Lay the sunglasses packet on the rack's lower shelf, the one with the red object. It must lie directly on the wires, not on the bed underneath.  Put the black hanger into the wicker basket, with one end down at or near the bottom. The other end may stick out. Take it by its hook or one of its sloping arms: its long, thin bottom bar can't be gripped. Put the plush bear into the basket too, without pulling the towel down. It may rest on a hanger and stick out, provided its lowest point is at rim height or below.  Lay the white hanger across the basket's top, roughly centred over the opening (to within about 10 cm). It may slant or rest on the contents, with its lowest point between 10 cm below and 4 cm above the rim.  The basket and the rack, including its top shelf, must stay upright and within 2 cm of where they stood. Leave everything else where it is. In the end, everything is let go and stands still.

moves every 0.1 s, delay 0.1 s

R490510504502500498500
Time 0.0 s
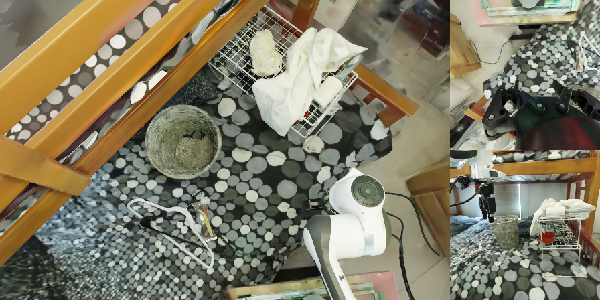C575 R575760272502600499400502495087e584676154

R479520507503500496500
R469529511505501494500
R473525510504501495500
R473527511505501494500
R474527513506501494500
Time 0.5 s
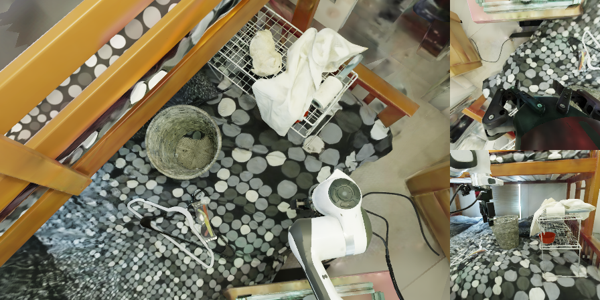C575 R568767274506600501400506495087e582676156

R470530515506501493500
R476524511505501494500
R475525512505501494500
R473527514506501494500
R469530515507501493500
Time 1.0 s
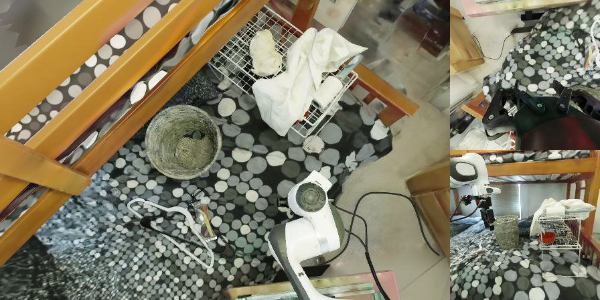C575 R558777277514599506401514497087e579674163

R475525512505501495500
R473526511505501495500
R472526512506501495500
R468529514507501495500
R474523512505500496500
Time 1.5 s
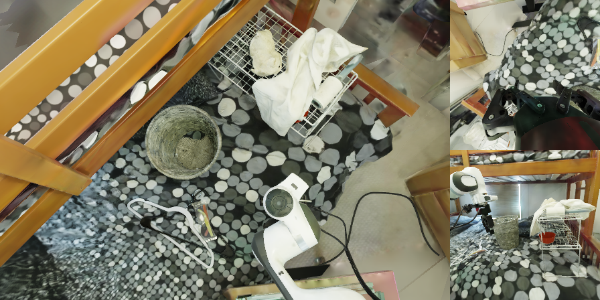C575 R548787280521597512402521498087e576673171

R472524511505500497495
R470524512505500497495
R465527512506500498500
R471522510505500499500
R469523507505499500500
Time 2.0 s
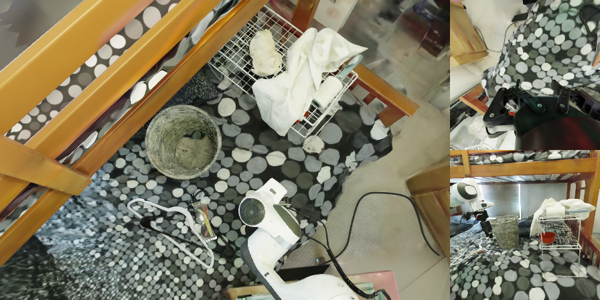C575 R537797281526595518404527499082e573673181

R467523505506499500500
R462525503507498501500
R468520503505498501500
R467521499505498503500
R465521497505497504500
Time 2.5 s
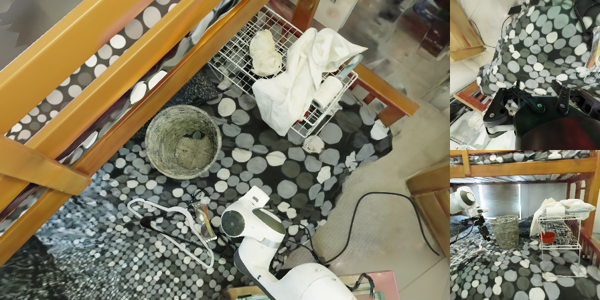C575 R526806280526593524404528498082e570674190

R460523493506496505500
R467518494505497504500
R466517489505496505500
R464517486505495506500
R460518482506494507500
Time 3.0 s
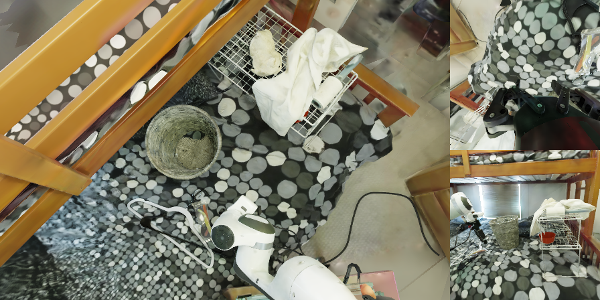C575 R515813276522592531403524495082e568676197

R468515484504496506500
R469515480504495507500
R468514477504494508500
R465515473505493509500
R473512477503495508500
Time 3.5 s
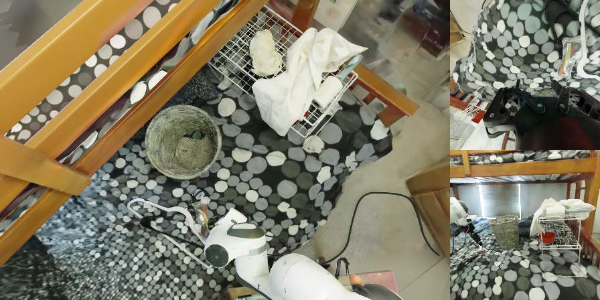C575 R502820268511591539402517488082e566678202

R472513476503495508500
R470513475504494509500
R467514473504493509500
R472512476503494508500
R474511479502495507500
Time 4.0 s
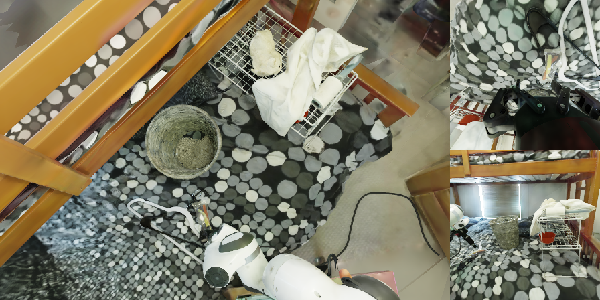C575 R493824260500590544402510481082e563679205

R476509484502496507500
R477507486502496506500
R478506488502497506500
R481505491502497505500
R483504493502498504500
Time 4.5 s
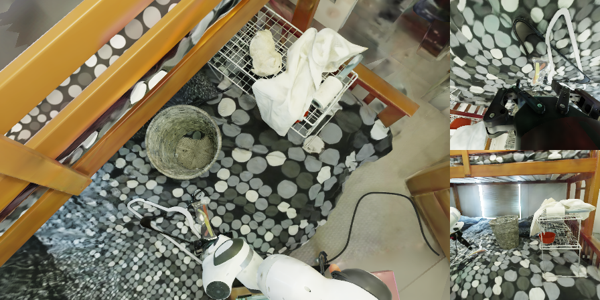C575 R486828253492588546403504476082e560681208

R485503495501498503500
R486502496502498503500
R487502497502498503500
R488502496502499503500
R490502498
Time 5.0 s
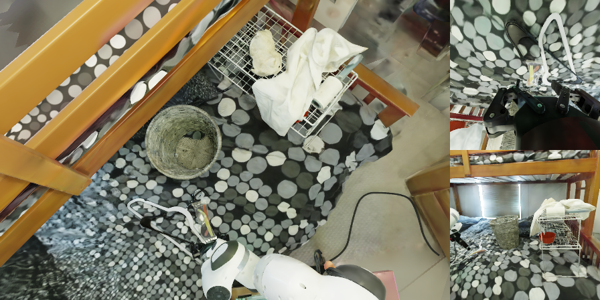C575 R483829250488588547404501473082e559682210

R491500500
R493499501
R494499502
R495498502
R495498503
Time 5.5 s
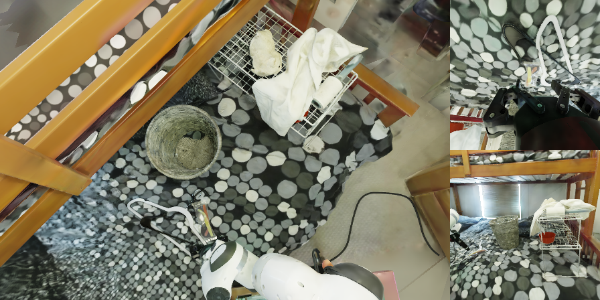C575 R482830249487588546404500473082e558683210

R496499503
R497499502
hold
hold
hold
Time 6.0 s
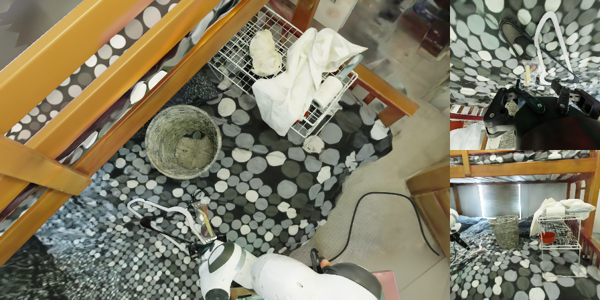C575 R480829250486587548404500473082e558683211

hold
R501514505500498500500
R501527510500497500500
R501535512499497500500
R500538511
R498536509
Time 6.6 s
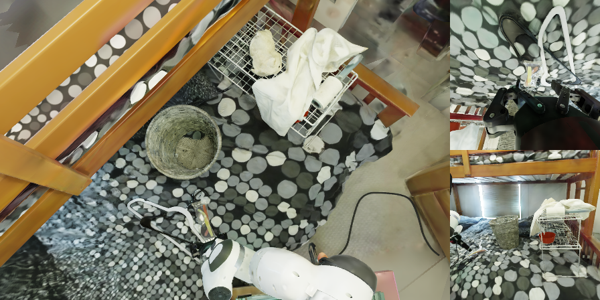C575 R481834253485586549405500470082e556686215

R497530507
R497521505
R497516504
R498513503
R499511503
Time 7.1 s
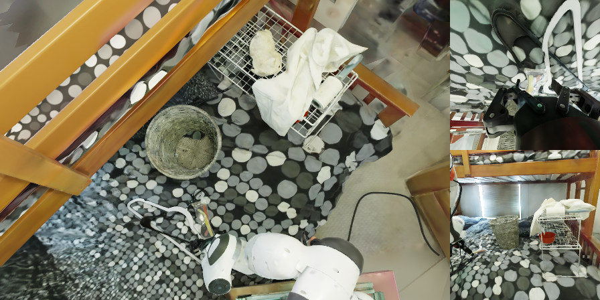C575 R480844255485587548405500470082e553693225

R500509503
R501509503
R501509503
R501509503
R501508502
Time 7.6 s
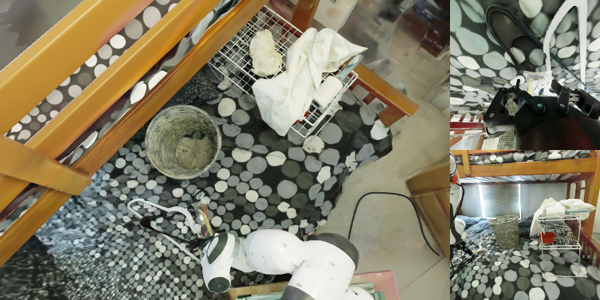C575 R479847256484587548405500470082e552696227

R501506502
R501505501
R502503501
R502502501
R502501501500500499460
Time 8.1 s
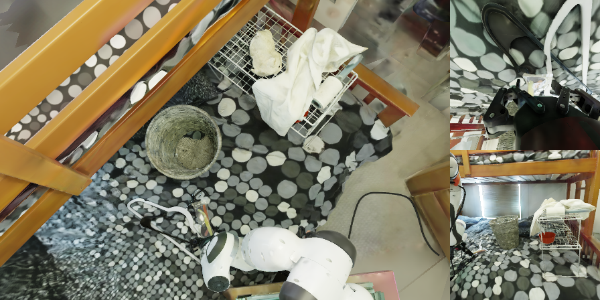C575 R479849256484587547405499470082e552697228

R502501501500500499460
R502501501500500499460
R502500500500500499460
R501500500500500500460
R501499500500500500460
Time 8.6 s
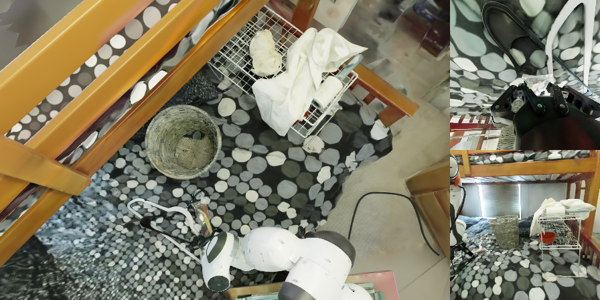C575 R480849256485587548405500470048e551697228

R501499500500500500460
R501499500500500500460
R501499500500500500460
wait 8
R506481501
R512462502499500499490
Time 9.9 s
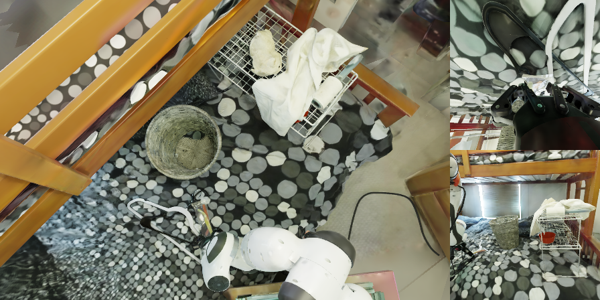C575 R480849256485586548405500470048e552696228

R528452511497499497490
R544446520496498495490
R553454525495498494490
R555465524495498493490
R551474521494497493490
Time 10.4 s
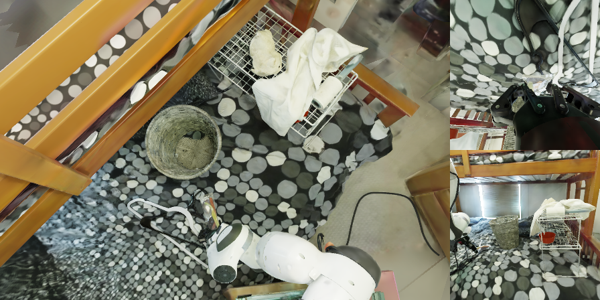C575 R489836263489589544404503471048e559687219

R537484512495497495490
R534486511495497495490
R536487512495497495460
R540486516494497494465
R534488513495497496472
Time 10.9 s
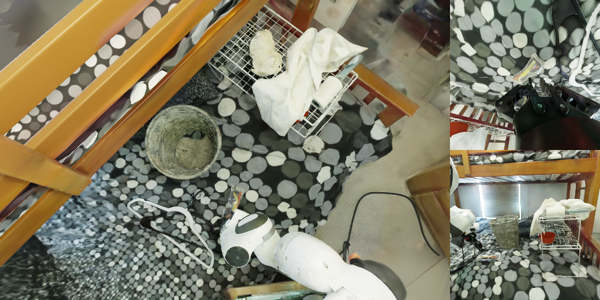C575 R505830272496592538405508470016e566682213

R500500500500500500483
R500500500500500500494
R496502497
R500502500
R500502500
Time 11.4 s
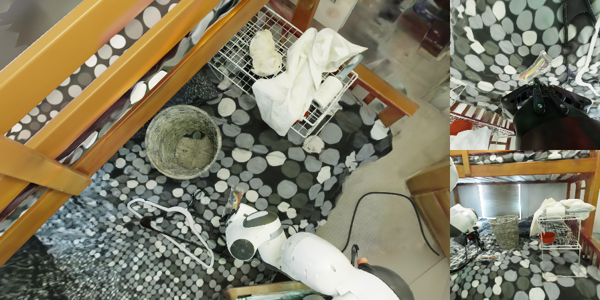C575 R508828274497593538405509470000e568681212

R500502500
R498504498501507500516
R496505496503514501516
R494506494504520502530
R490507491505522502520
R489508491506523503532
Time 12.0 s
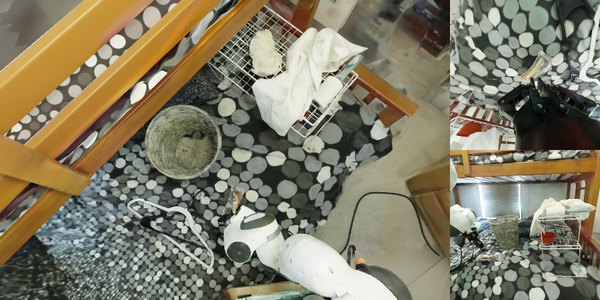C575 R508829273500592540402507484019e567681211

R489508492506524503526
R489509494506523503533
R489509495505521503523
R491509496504517502514
R491509496504517502521
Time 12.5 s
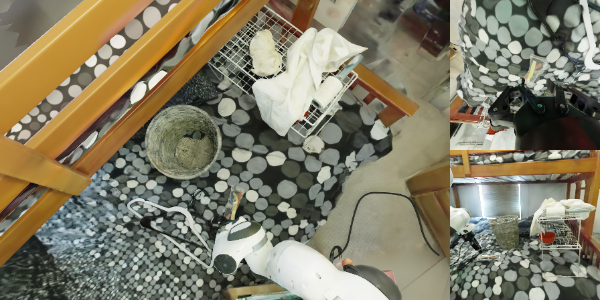C575 R505830270509589545401504512063e563681211

R491509495504518502516
R491508495503516501514
R492507496502511501500
R494506497501506500500
R496506499500503500500
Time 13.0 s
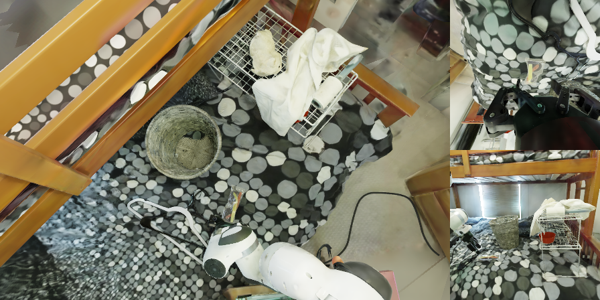C575 R503831269515587547404500530081e560683212

R497505499
R497505499
R497504499
R497503499
R498502500
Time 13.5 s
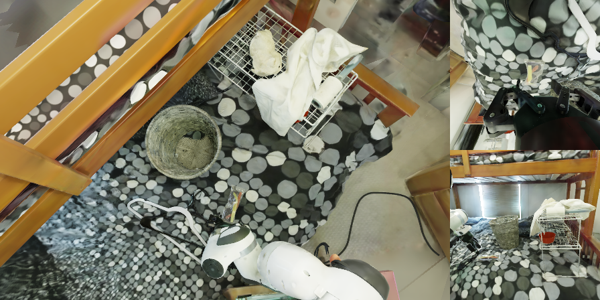C575 R503832268516587547405500532081e560683213

hold
hold
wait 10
R502512503
R504523506501498500500
R504526507
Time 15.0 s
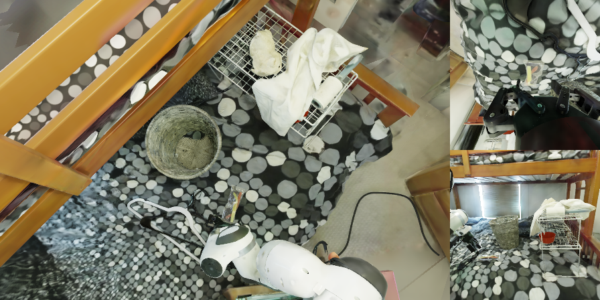C575 R503833269516587547405500531081e559685215

R504531508
R501530509
R499527509
R498524508
R498521507
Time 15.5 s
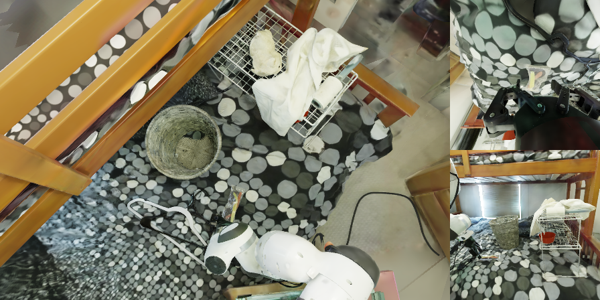C575 R505842270516587547405500531081e558689221

R498519507
R498515506
R498514506
R498513505
R498513505
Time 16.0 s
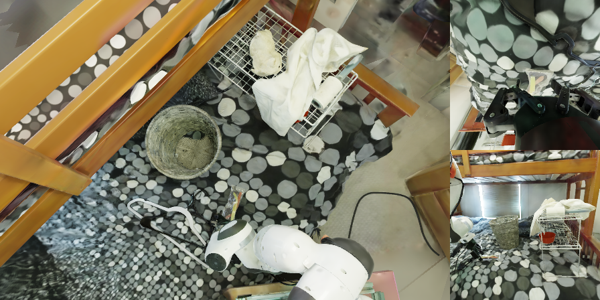C575 R505846272515587546405500531081e556692225

R498512504
R498511504
R498510504
R498508503
R498507503
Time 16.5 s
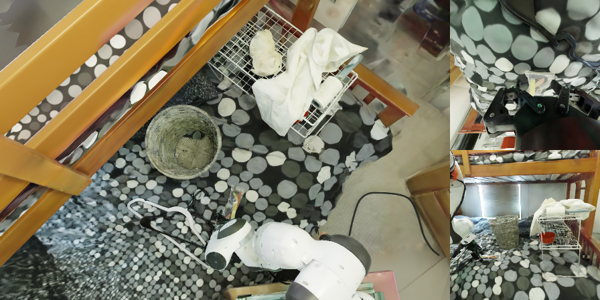C575 R505848272515587546405500531081e556693227

R499506503502499500460
R499505503502499500460
R499505502502499499460
R498505501501499499460
R498503501501499500460
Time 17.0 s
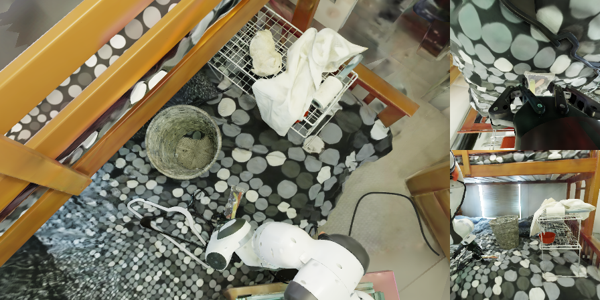C575 R505848273515587547405500531053e555694227

R499502501500500500460
R499502501500500501460
R499502500500500501460
R499502500
R499502500
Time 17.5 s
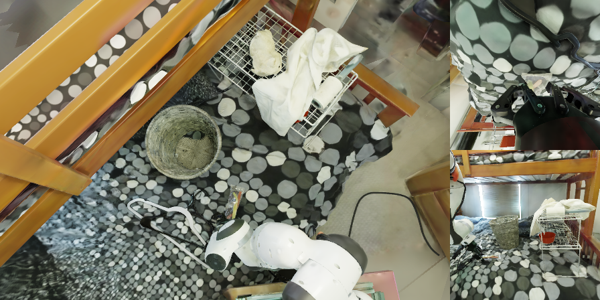C575 R505849273515586548405500530048e555694227

R499502500
R499502499
R499502499
R499502499
R499502499
R499502499
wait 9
R504483500
R509465501
R523452508497500499490
R538441514495499498490
R549442517495498497490
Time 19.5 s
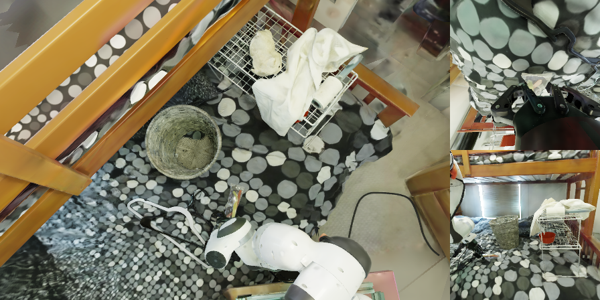C575 R505845275515587546405500531048e557692225

R555447517495498497490
R555455513495498496490
R541467504496498497490
R539470503496498497490
R540471504495498497490
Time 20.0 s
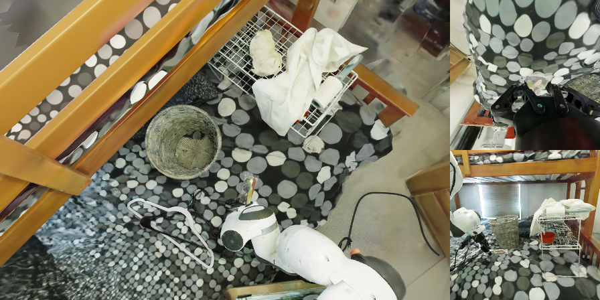C575 R520831284517590541405505530048e567683215

R545468508495498497490
R537472506496498498490
R539471506497497498490
R541472505496497498490
R545470506496497498490
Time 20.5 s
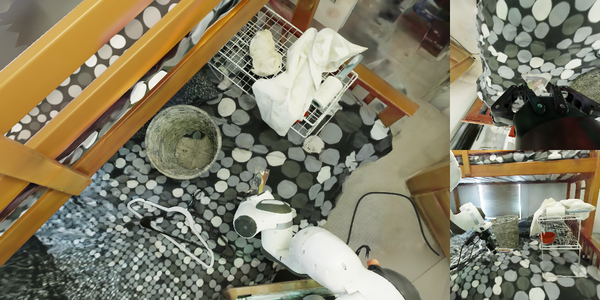C575 R531825290519591536405508529048e571680211

R537474503497497499490
R539474503497496499490
R541474502497496499490
R546473504497496499490
R537476501498496499490
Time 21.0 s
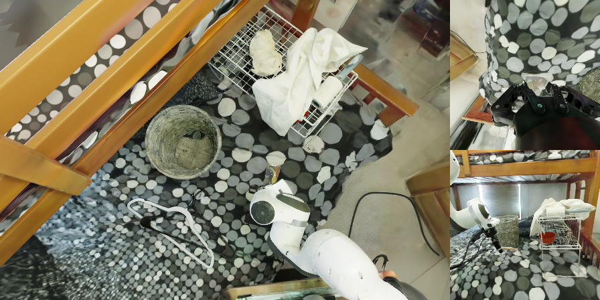C575 R543819295518593531404510526048e574678206

R538476501498496500490
R539476501498495500490
R544475503498495500490
R536478499499496500490
R537478499499495500490
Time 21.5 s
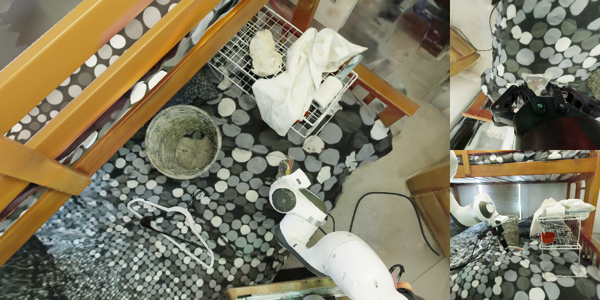C575 R557814301517594529403511522048e577676203

R538478499498494501490
R544476501498494501490
R536479498499495501490
R536479499500494501490
R536479500500494502490
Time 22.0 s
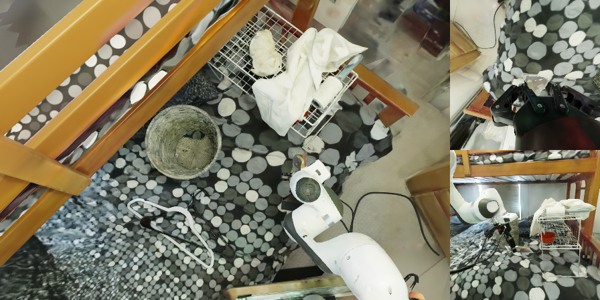C575 R570809305515595527402510517048e580675200

R541478501499493502490
R533481499500494502490
R534480502501494502490
R535480504501493502490
R539478507501492503490
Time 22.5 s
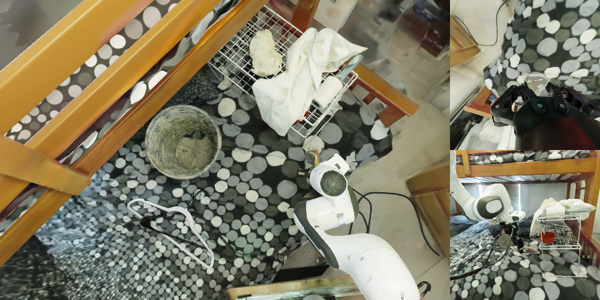C575 R583805308511596526401508511048e582675198

R531481504501493502490
R531482507502492503490
R531483509503490503490
R535482513504489504490
R527486510504491503490
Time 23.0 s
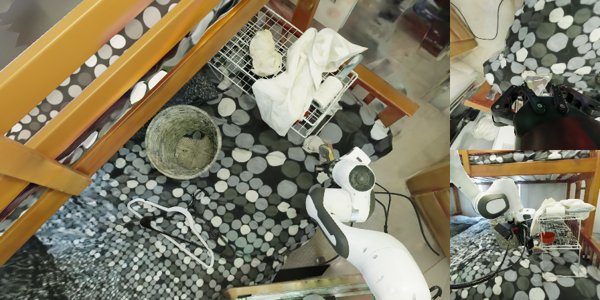C575 R596800313505596529400505503048e584675198

R526489516506489503490
R525491521508486504490
R525492523509486505490
R524494528512485505490
R515496522510488503490
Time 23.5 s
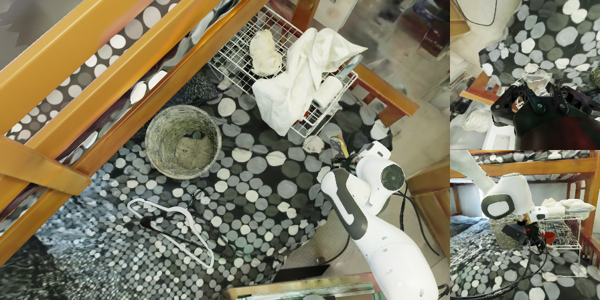C575 R609796321494592538401499488048e586676202

R514497525513487503490
R510499528516485504490
R510499533519483505490
R506498526515487504490
R503498526514487504490
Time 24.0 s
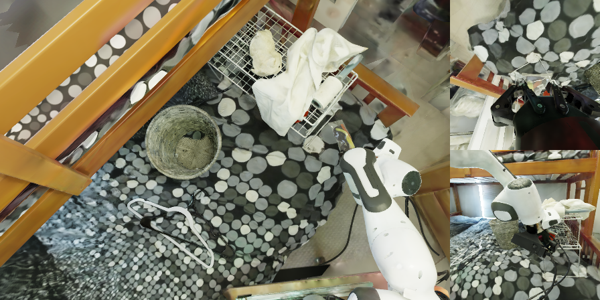C575 R613797329485585550403498474048e587678209

R499496525514487505490
R497494524515487505490
R497493518512490504490
R498493516511491504490
R496492515510492504490
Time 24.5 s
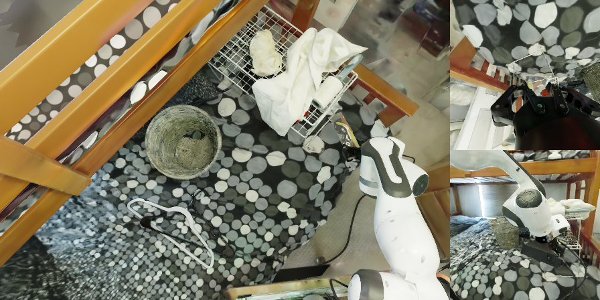C575 R616799336475578558407499462048e590682216

R495491515510492504490
R496490514510493504490
R496490513510493504490
R496490513510493504490
R496490512509494504490
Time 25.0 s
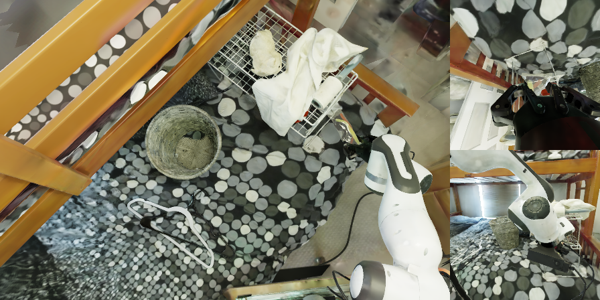C575 R616800340469572561410499455047e592684219

R495489509507496503490
R494489507506497503490
R493488505506498502490
R493487504505498502490
R493487503505498502490
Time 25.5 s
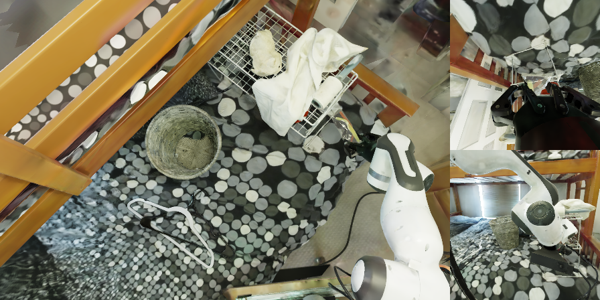C575 R617801342466570563412500453047e593685221

R494487502505498502490
R495488501504498502490
R497490499503499502490
R498492498
R498494497
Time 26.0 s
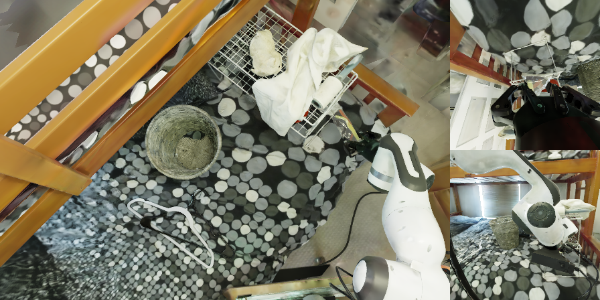C575 R616799344464567565413500452047e594685221

R497497496
R497499496
R498501495
R499502496
R500502497
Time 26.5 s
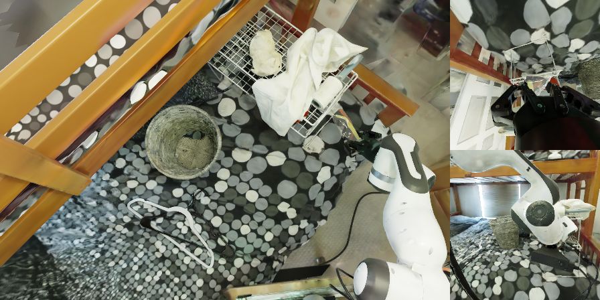C575 R615797343464566565413500451047e594684220

hold
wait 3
R493499514
R486499527
R479499540501500500490
R482502538
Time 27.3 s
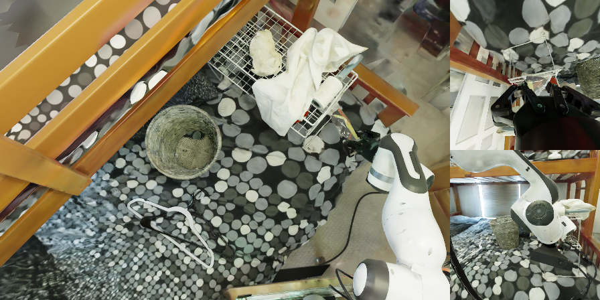C575 R613796345462566565413500450047e594685220

R484507543
R486511547499503500490
R484511552499504500490
R488512545499504499490
R487513547499504499490
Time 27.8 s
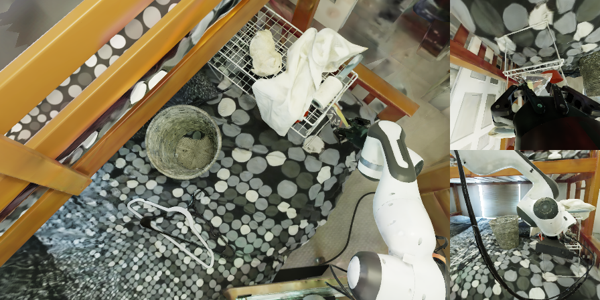C575 R604794356460564566414500449047e592688225

R486512549499504499490
R487512548499504499490
R485513550499503499490
R484515551499503499490
R490516541498503498490
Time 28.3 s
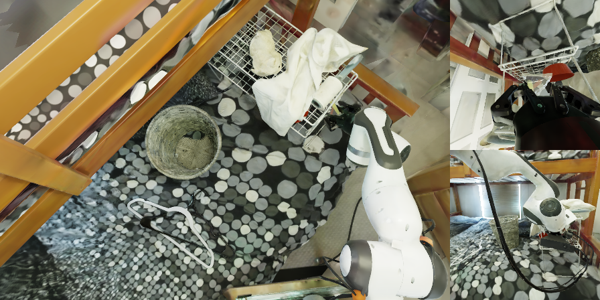C575 R597794369460563567414499449047e591693233

R491519539498503498490
R493520536498503498490
R494520534498503498490
R495522530498503498490
R496523526498503498490
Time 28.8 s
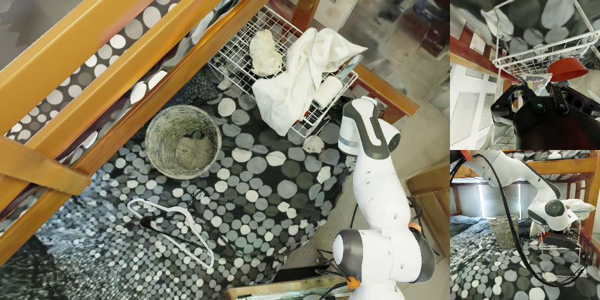C575 R592796379460563567414499450047e590700239

R498523522498502498490
R500519518498502498490
R501518516499503498490
R501518514499503498490
R500519513499503498490
